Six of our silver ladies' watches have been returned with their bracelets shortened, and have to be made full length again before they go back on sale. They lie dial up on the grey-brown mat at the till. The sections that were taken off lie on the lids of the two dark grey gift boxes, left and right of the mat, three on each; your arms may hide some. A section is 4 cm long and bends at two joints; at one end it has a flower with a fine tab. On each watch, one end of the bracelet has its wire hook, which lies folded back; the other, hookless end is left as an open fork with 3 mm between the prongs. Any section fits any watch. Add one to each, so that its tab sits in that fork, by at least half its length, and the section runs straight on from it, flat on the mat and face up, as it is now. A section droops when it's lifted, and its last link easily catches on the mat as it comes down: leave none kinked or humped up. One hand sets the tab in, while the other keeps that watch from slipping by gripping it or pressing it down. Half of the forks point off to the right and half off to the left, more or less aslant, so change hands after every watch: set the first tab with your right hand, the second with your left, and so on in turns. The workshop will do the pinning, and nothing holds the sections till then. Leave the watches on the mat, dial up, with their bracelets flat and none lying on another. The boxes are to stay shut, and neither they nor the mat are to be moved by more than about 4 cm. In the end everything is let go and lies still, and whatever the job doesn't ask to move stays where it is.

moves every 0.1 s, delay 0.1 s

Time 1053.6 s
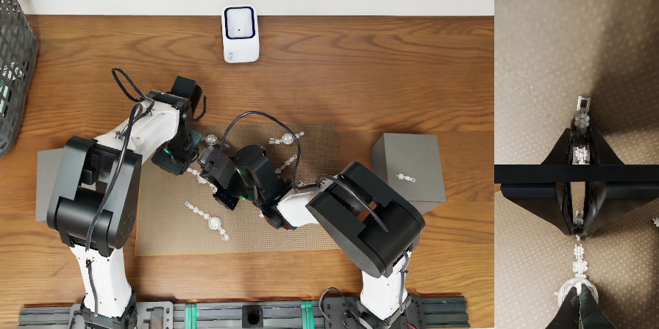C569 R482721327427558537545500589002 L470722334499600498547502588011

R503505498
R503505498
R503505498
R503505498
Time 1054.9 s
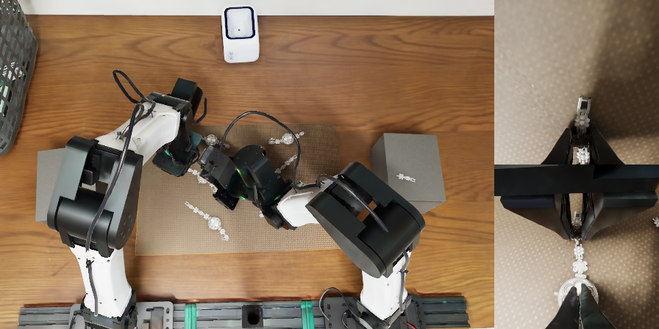C569 R482721327427558537545500589002 L470723333499600498545502589011

R503505498
R503505498
R503505498
R503505498
R503505498
R503505498
R503505498
R503505498
R503505498 L501502501
R503505498 L501502501
R503505498
R503505498
R503505498
R503505498
R503505498
R503505498
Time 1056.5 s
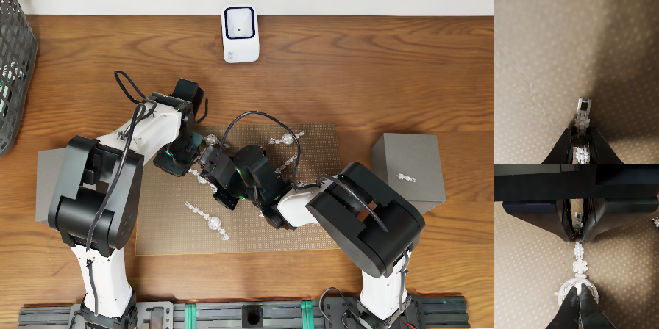C569 R482721327427558537545500589002 L470723333499600498545502589011

R503505498
R503505498
R503505498 L500499501501500500532
R503505498 L500499501501500500532
R501502498 L500498500501500499517
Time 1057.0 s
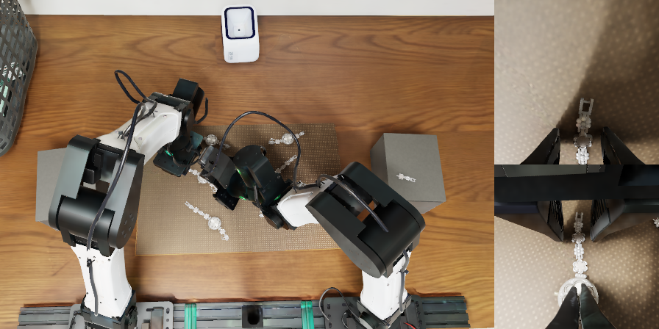C569 R482721327427558537545500589002 L470723333499600498545502589034

R500499499 L500496498
R498496500 L499493497
R496493501 L499490497
R492486503 L498484499
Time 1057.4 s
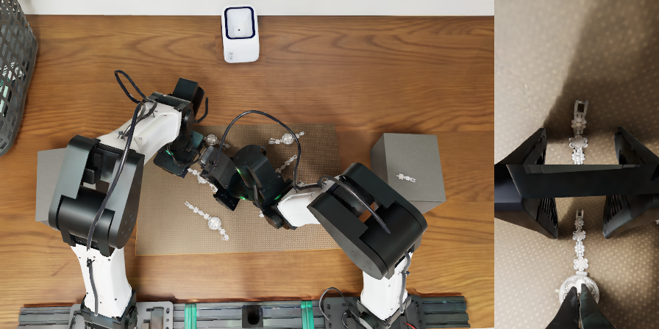C569 R482721326428559536545501589002 L470723334499600498545502589043

R489480505 L498478501
R489480506 L498479502
R489480506504500503500 L499483503503500499500
R489481506504500504500 L498486502
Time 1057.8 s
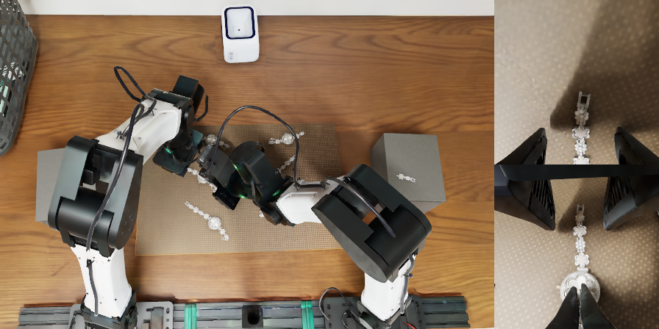C569 R482721326430563534545502589002 L470721334499600497545503589043

R490481506504500504500 L498487501
R490481506504500504500 L498487501
R489481506504500504500 L498487501
R490482507504500503500 L499489502
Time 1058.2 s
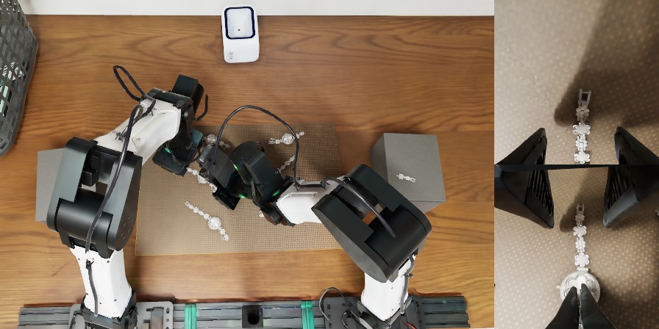C569 R483721326430563534545502589002 L470720333499600497545503589043

R491482507504500503500 L499494502
R491483506504500504500 L499498500
R493486503503499504500
R495492501502499502500
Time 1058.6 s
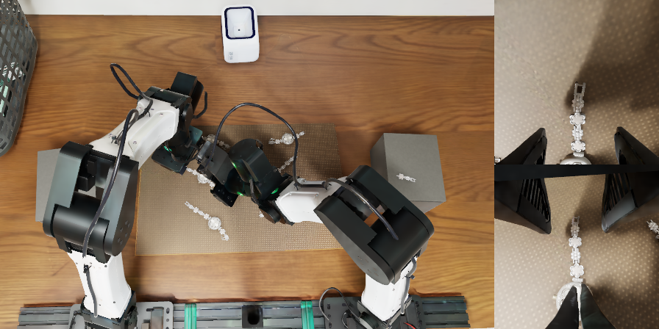C569 R481718328430561536546500589002 L470718334500600499545501589043

R497496500
R498497500
hold
hold
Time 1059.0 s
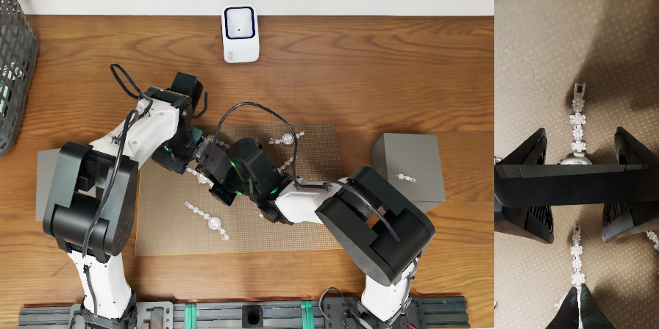C569 R481717328429560536545500589002 L470718334500600499546501589043

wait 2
R503488499 L498499500
R507476497 L497497501
R519471497500502500500 L496495502500501500500
R530474498499505499500 L496493504501504500500
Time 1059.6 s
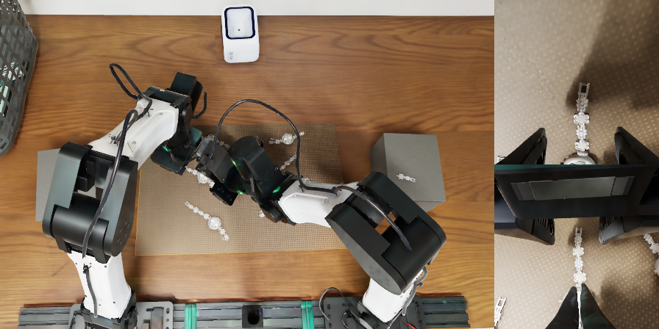C569 R481711327429560536546500589002 L470718333499600498546502589043

R538486497497506496500 L497492506501505499500
R545498495494510492521 L497492506502508500462
R547502495493512491521 L496492507502511500462
R546502497494514491510 L496492506502512501485
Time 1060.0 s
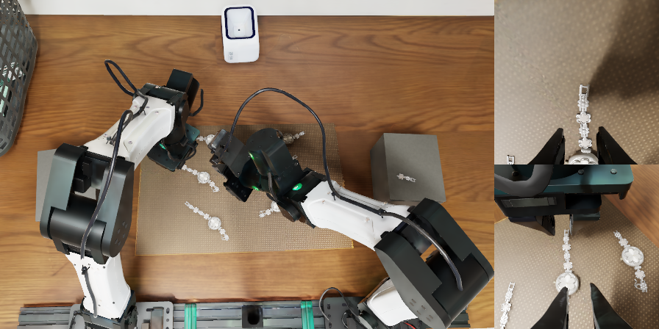C569 R491701326432562540551500586018 L469716334499600498551502586011

R548501499493517491500 L497491507502513501500
R550502498492519490500 L497490507502514502500
R546503500493518491500 L498490508503513502500
R545501501493519492500 L501491508503514502500
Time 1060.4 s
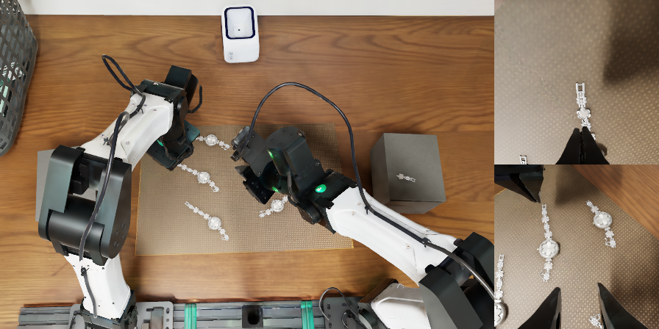C569 R504697325444570545562501578022 L468713334499600499562502579001

R547501501492520491500 L504492508503515503500
R540499503493517493500 L505494507503513503500
R539494506495519494500 L509496507504514503500
R542492506494520494500 L514497506504516503500
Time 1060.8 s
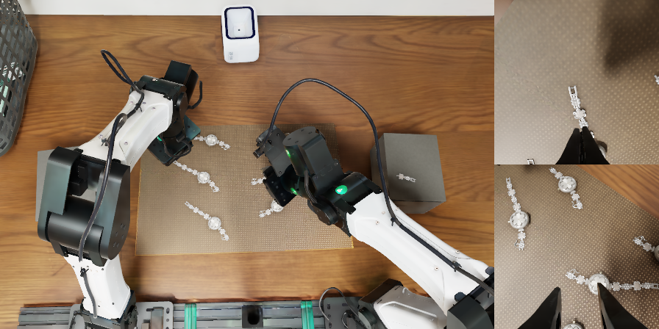C569 R517696323458578546575501567022 L468711336497600501570501571001

R535495505495517495500 L514497505503514503500
R536495506494519495500 L516496506504515503500
R541498503492521494500 L518497508505516503500
R533499504494517496500 L515498506504513503500
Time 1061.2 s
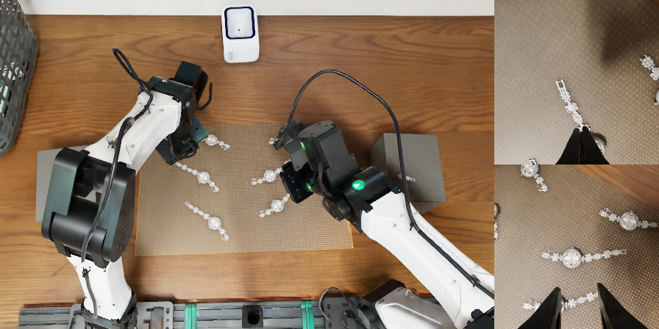C569 R528693323471584546585501553022 L471711336495600503580502560001

R533497505495519496500 L516498508505514503500
R538499502492521496500 L517498509506515503500
R544499502490525496500 L521497510507518503500
R544497503491526496500 L523497510507519503500
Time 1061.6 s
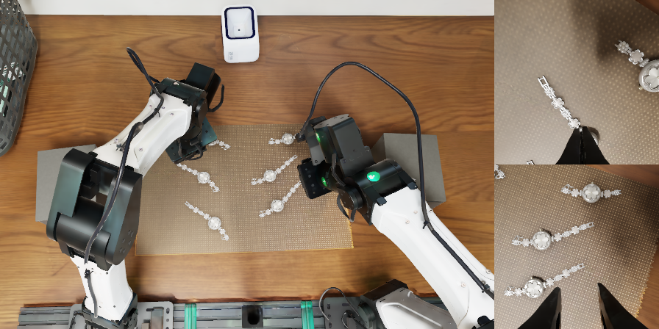C569 R538692322483589543593501536022 L475710337494600507587502549001

R542498503491526497500 L523497510508520503500
R541500502490526497500 L523497510508520503500
R539503501489526498500 L522497508508520503500
R537504500488526498500 L522497508508519503500
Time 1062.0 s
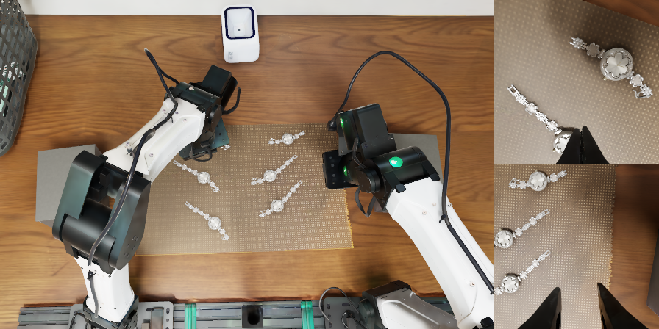C569 R551689322495592538599501511022 L482709339495599515595500531001

R535505500489527499500 L522498507509519503500
R534506500489527499500 L522498505509519502500
R532507499489527500500 L520500503508519502500
R531507499489527500500 L518503500507519503500
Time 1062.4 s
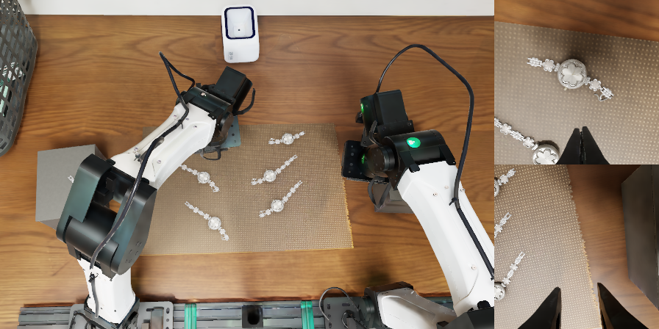C569 R561688322503596528599501484022 L489708343499597526599498513001

R529508498490528501500 L519506499506519503500
R528508498490528501500 L519506498506519503500
R526509498490528502500 L520505498507519503500
R524509498491528502500 L520505498507519502500
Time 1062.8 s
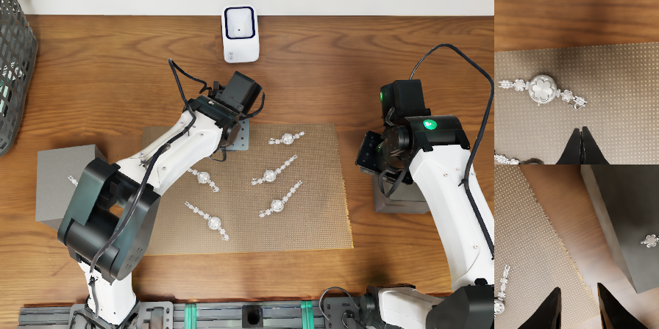C569 R569688322507598518591501458022 L495707345504594534600498495001

R522510498492528503500 L520506498508519502500
R520510497492528503500 L519507498507519501500
R518510497492528504500 L520507496507519501500
R515511497492529505500 L521507496506519500500
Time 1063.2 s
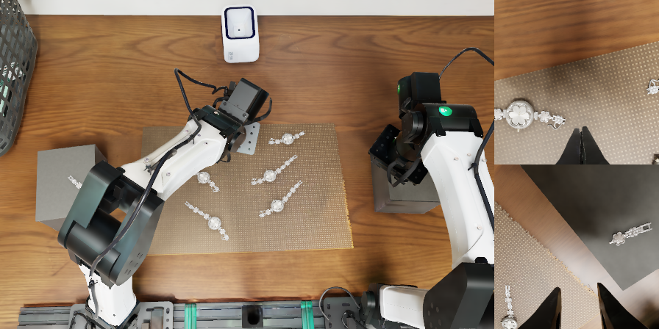C569 R575688322508599511576501435022 L500708347511590543597499477001

R513512497493529505500 L523507495506520499500
R511513497493529506500 L524507495506520498500
R509514496494529506500 L524508494506520497500
R507514497494529506500 L525508493506520497500
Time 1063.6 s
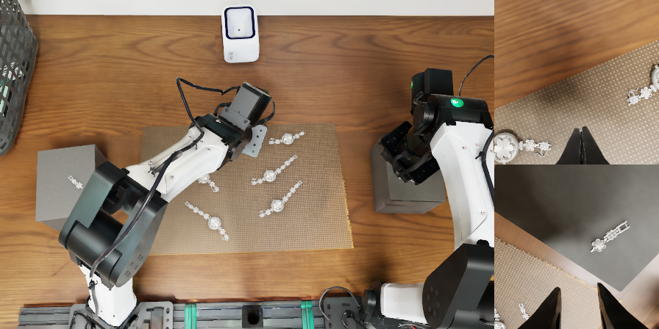C569 R580690322507600506556501417022 L506708349520585549592501461001

R506513496494530505500 L525509492505521496500
R505513496494530505500 L526509492505521496500
R505512496495530505500 L526511492504521496500
R505511496495530505500 L526513491504520496500
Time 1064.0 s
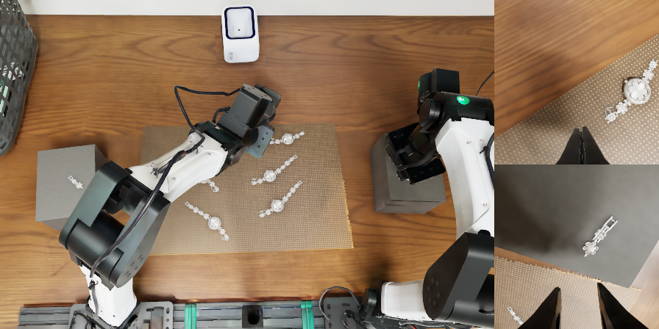C569 R581691322503600504531503405022 L512706351533578553584501446001

R504511496495531504500 L525517491503520496500
R503511497495531504500 L524522490502520496500
R502510497495531503500 L524526490501521496500
R502510496495531503500 L523529489500521496500
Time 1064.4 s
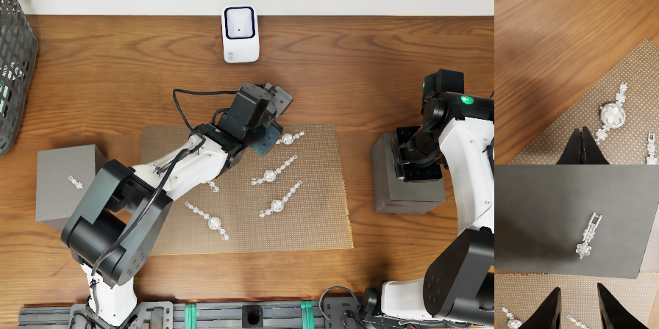C569 R582692322501600503503503400022 L520704353548569554574502432001

R503509496495523502500 L516528488498516498500
R505512496495515502500 L513529489498514498500
R506514496495508502500 L511528491499513497500
R507515494494505502500 L509531492498512497500
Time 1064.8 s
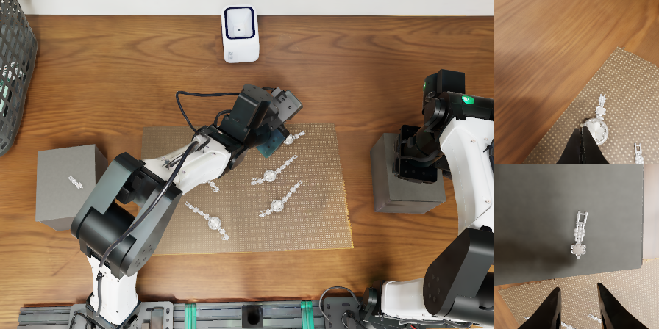C569 R582692322500600503483503402022 L526705353559564549563502422001

R505515494494503502500 L504531491496509499500
R504516494494502501500 L502530491496509499500
R504517494494502501500 L503528492497509498500
R504518493494502501500 L502530492498510497500
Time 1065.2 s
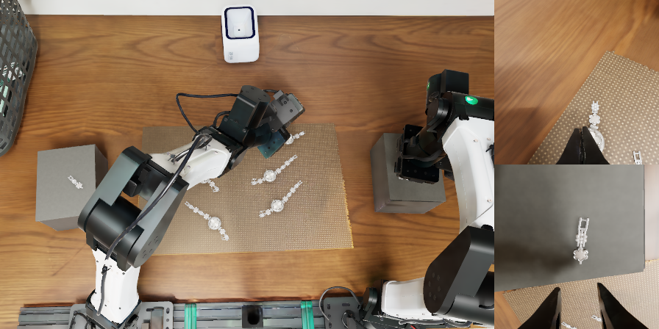C569 R583692322500600504481504402022 L528707353565561546556502417001

R504519491493502502500 L502533491497510497500
R504519489492502502500 L501531490496508499500
R503518489492501502500 L500528489495506500500
R502518490492501502500 L500523490496505500500
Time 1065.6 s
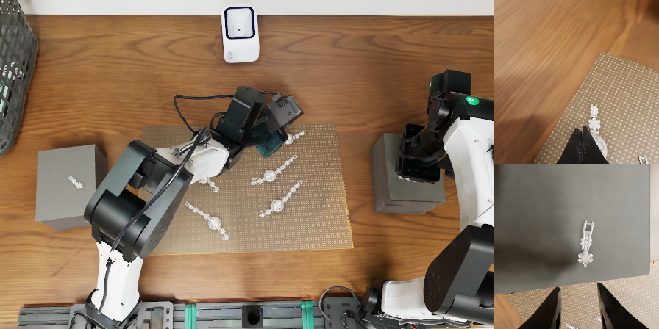C569 R584692323500600505480505402022 L529710354570558543551502414001

R502518490492501502500 L499522491496504500500
R502518490492501502500 L498523491495503501500
R501513492494500501500 L498524491495502501500
R500506495 L498520493496501501500
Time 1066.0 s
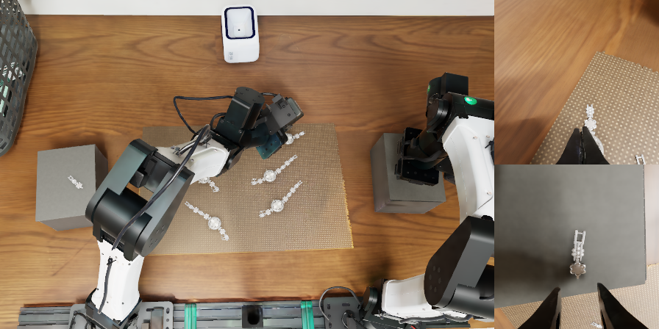C569 R584696321499600500479500402022 L529712353571558540549501413001

R500503497 L499511496
R500502498 L500503499
hold
hold
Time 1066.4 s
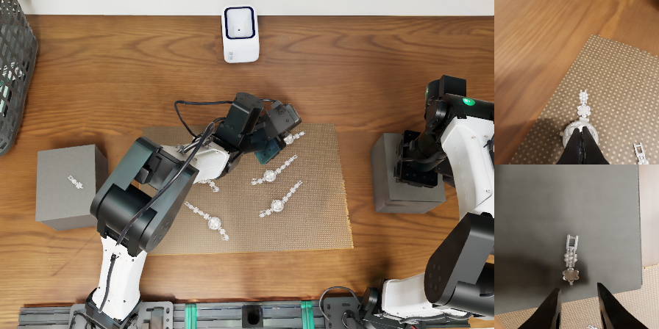C569 R584697320499600498479498402022 L529716352571559538548499412001

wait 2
R504502500500505500500 L503502501
R508504501500509500500 L505503503499498500500
R509505501500512500500 L507503503499497500500
R506503501500510500500 L507499504500497500500
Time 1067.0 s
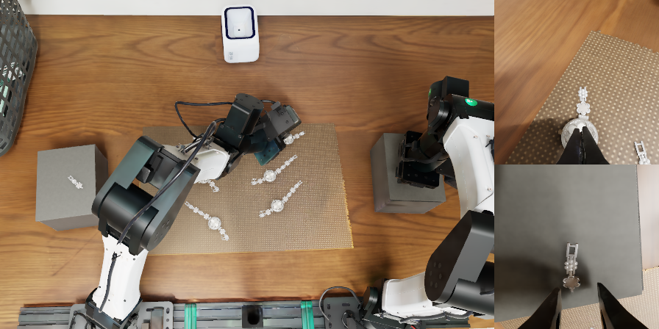C569 R586698320499600498476498403022 L529717351571560538548498412001

R502503501500507500500 L506498506501497499500
R501503502501505500500 L507499506502497499500
R501504501501504500500 L507499505
R500504501501503500500 L506498504
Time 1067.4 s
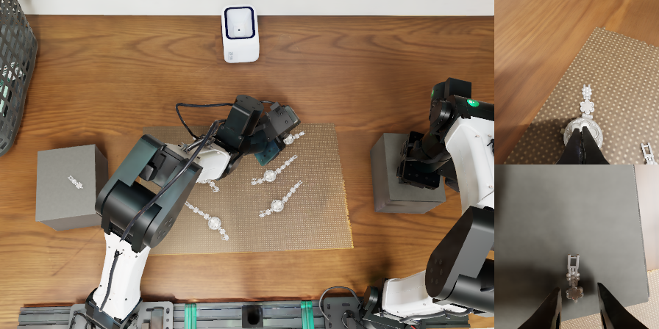C569 R587699320499600498471498404022 L529719352570560539550498413001

R500503501 L506496503
R500503501 L507495503
R500502501 L507495503
R500502501 L507495503
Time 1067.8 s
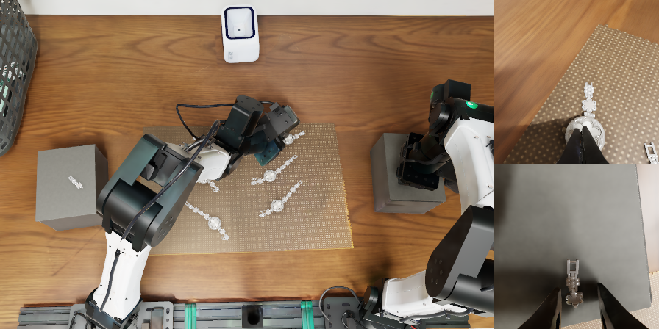C569 R587700320499600498471498404022 L529719352570560539550498414001

R500502501 L507495502
R500502501 L506494503
L504495503
L502496502
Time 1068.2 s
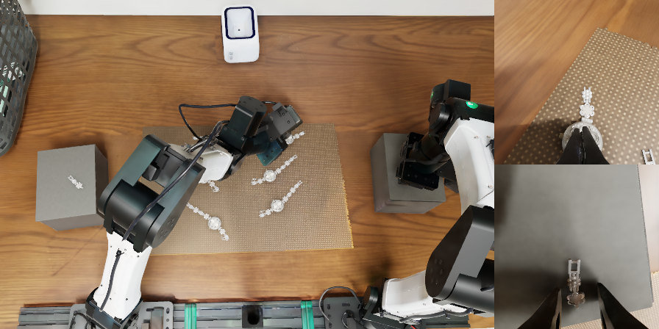C569 R587700320499600498471498404022 L530719353570560540551498414001

L501498501
hold
R499502500500502500486
R499502500500502500486
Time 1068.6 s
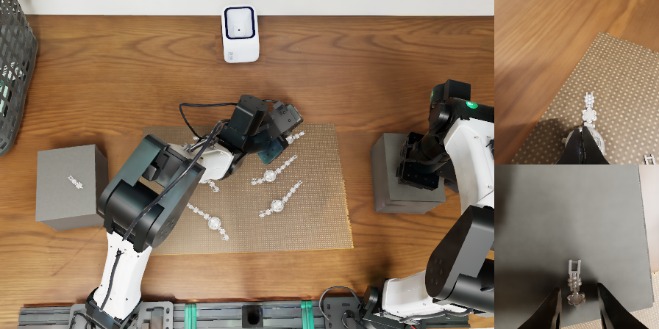C569 R587700321499600499471499404019 L530718353570559541551498414001

R499502497499502500494
R499502497
R499502497
R499502497
R499499497
R499497497
R500495497
R500493498
R501489498
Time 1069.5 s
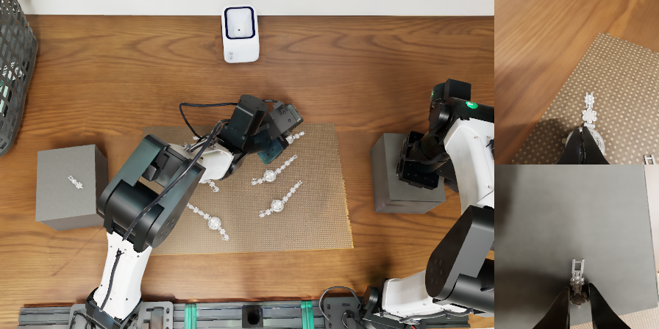C569 R587700321499600499470499405011 L530718353570559541551498414001

R503486499
R504486503
R504486507504501499500
R503487509504500499500
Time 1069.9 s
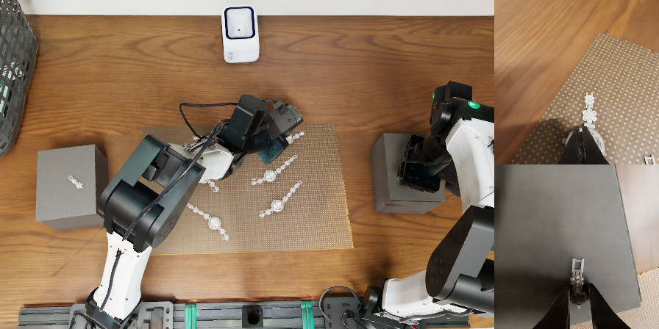C569 R587699318498600496469495405011 L530718353570559541551498414001

R503488508504500499500
R502488508504500499500
R502488508504500499500
R502490507503500499500
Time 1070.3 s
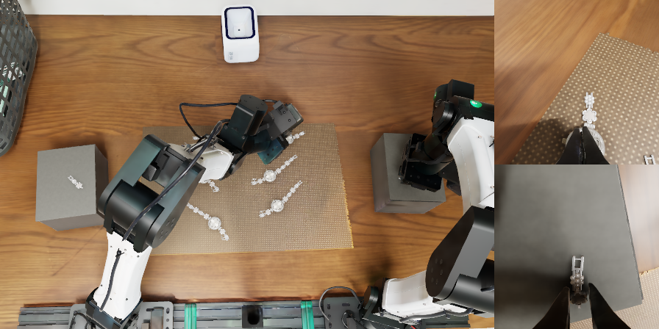C569 R587698319498600497469496405011 L530718353570559541551498414001

R501494504
R500496502
R500498500
R500498500
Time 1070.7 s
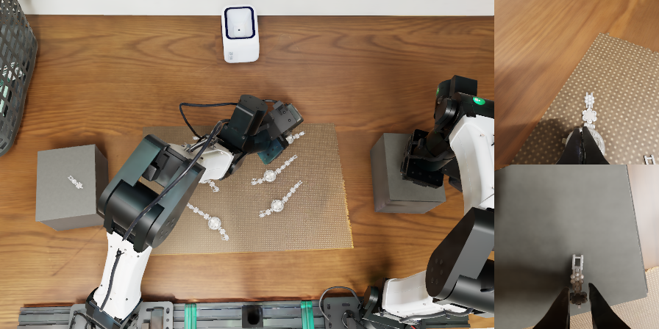C569 R588697320499600498469498405011 L530718353570559541551498414001

hold
hold
hold
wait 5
R500489501 L501502498
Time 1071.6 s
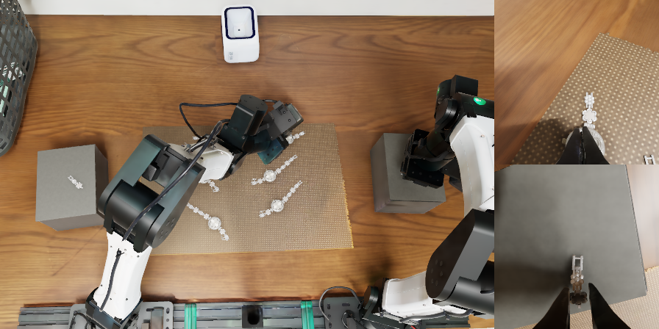C569 R588696320499600499469498405011 L530718353570559541551498414001

R499478502 L501503497
R493479517501494500500 L500505496
R485486530501488500500 L498507496
R484497528499488500500 L497509496
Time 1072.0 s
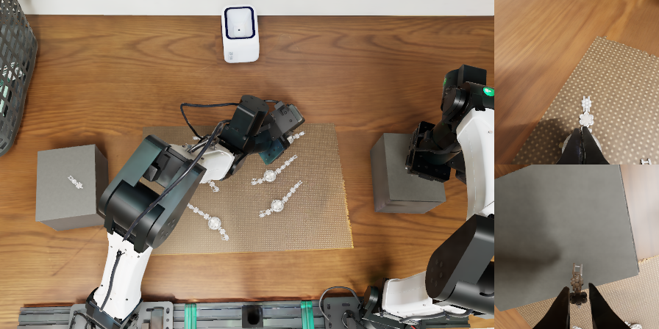C569 R587689323499600500470500405011 L531718353570558541551499414001

R481507528496486501500 L495512495
R480509530495484501500 L494514494
R478509535496482501500 L493516493498500502500
R477513535496480501500 L492519492497500502500
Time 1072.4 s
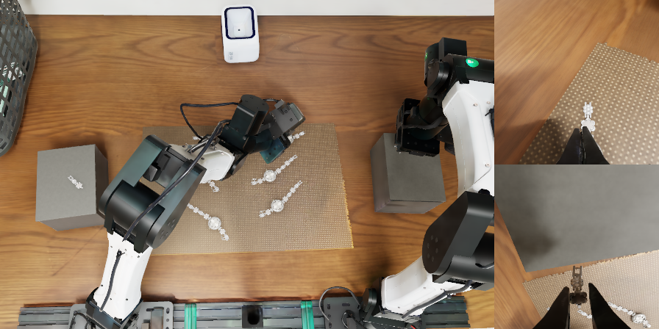C569 R581687334499600500483500401011 L532717354571557542551500414001

R478516535496480501500 L491521491496500503500
R478518533496481501500 L491521490496500503500
R479524531495480501500 L490520491497500503500
R479530530495480501500 L490520491497500502500
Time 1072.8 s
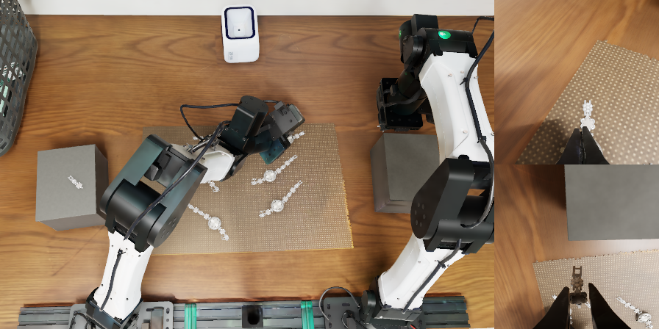C569 R575689346499600499501499400011 L532718353571557542551500414001

R480533527495480501500 L490520491497500502500
R480535526495480501500 L490520491497500503500
R480535527496480501500 L490518492497500503500
R480535527496480501500 L491516493497499503500
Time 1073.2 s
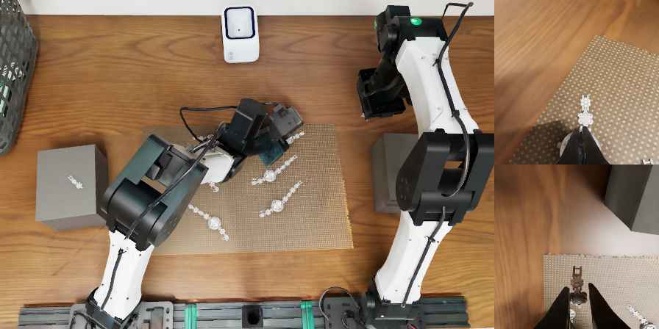C569 R569696355499600496518496402011 L531719353571557542550500414001

R480537526496480501500 L491516494497499502500
R479538527496479500500 L491516494497499502500
R482535522496482500500 L491516493497499503500
R483535513495485500500 L492514495497499502500
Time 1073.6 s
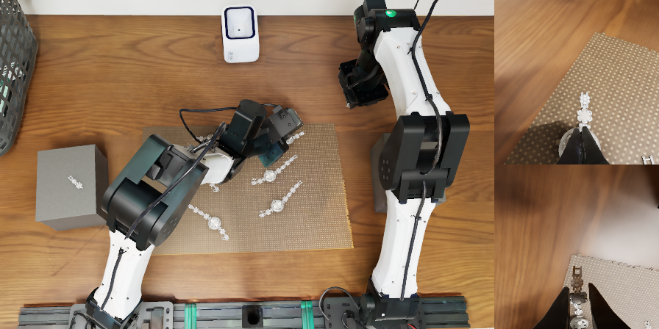C569 R563704366500600496535496406011 L531720352571557541550500414001

R485536506496488500500 L494507498
R484536499496492500500 L495507498
R483536494496494500500 L497506497
R483536485494496499500 L497506498
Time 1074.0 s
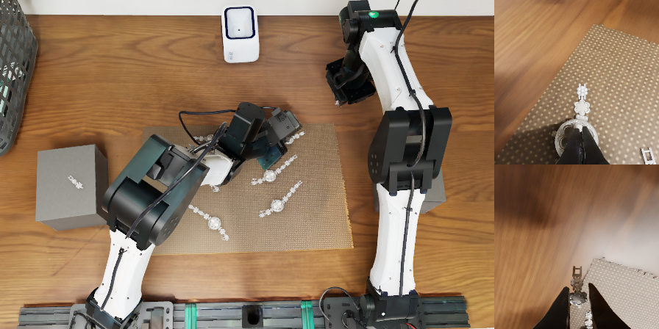C569 R559710369500600497543497410011 L530721351571557541550500414001

R483532483494497499500 L497506498
R484524484495498499500 L497506498
R485517486497499499500 L497506498
R486513487 L497506498
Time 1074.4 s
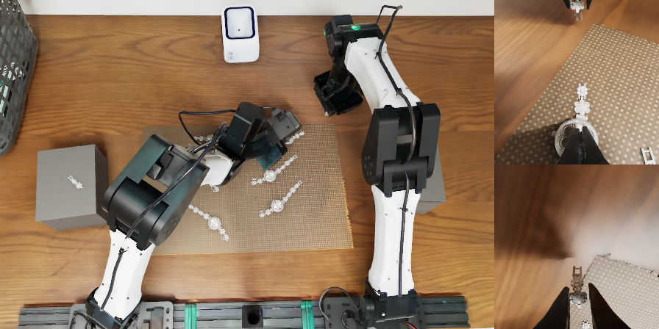C569 R554718366500600493547494412011 L530721351571557541550500414001

R487509488 L497505498
R487507489500500500500 L497505498
R488505490 L497505498
R488503489501500500500 L497505498
